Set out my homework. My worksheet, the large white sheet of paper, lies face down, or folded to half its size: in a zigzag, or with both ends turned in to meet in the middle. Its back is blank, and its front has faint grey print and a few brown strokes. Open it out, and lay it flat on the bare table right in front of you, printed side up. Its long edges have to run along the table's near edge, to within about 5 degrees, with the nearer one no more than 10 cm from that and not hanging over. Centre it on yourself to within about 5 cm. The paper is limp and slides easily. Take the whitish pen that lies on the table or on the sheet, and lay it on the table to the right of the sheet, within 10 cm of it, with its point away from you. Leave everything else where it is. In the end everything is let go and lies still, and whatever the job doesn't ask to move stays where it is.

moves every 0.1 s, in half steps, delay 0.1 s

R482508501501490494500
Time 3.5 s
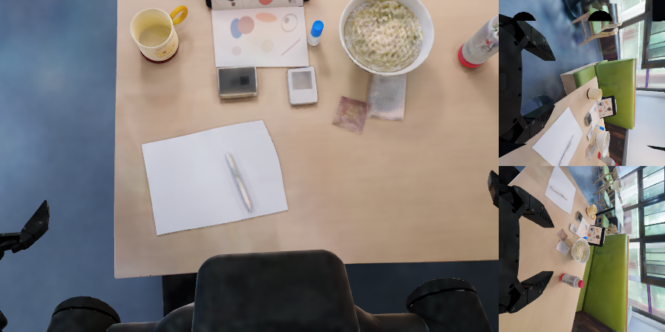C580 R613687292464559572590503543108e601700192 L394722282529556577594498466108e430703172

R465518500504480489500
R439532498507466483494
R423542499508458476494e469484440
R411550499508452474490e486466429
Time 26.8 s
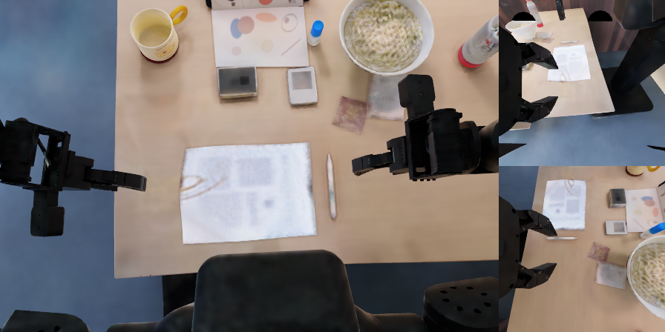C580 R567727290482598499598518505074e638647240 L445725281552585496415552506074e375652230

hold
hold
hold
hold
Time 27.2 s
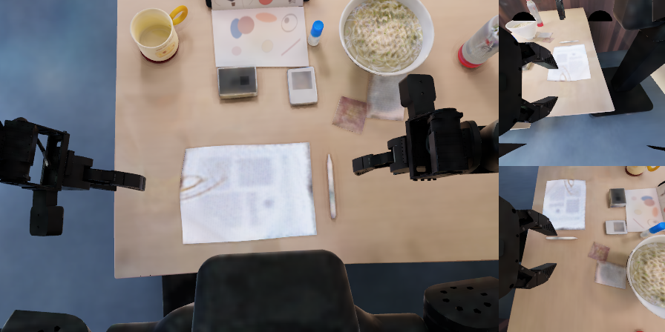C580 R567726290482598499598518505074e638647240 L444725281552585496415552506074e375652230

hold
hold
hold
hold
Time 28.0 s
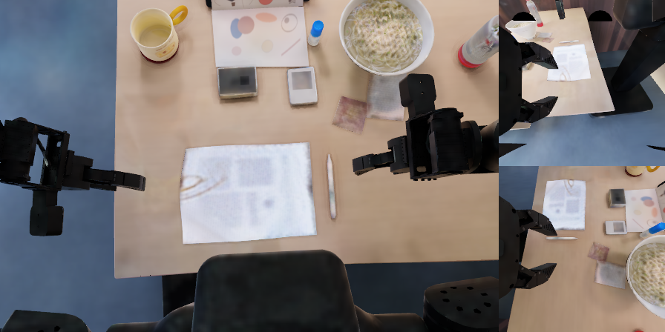C580 R567726290482598499598518505074e638647240 L444725281552586496415552506074e375652230

hold
hold
hold
hold
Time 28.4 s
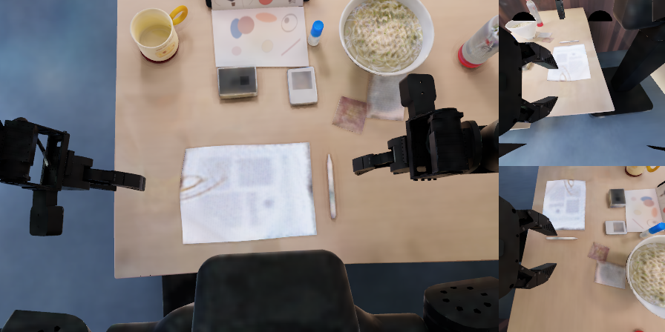C580 R567726290482598499598518505074e638647240 L444725281552585496415552506074e375652230

done
